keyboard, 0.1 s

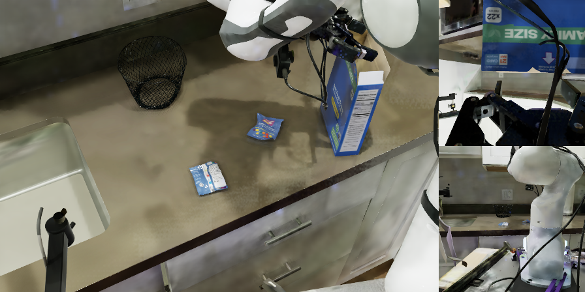R 301 552 778, 92 39 -1, 1 1 100, 88. Camera 824, 0 74 67, 100 0 0

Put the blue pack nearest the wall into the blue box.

> a12 f3 w2 k2 q2 j3
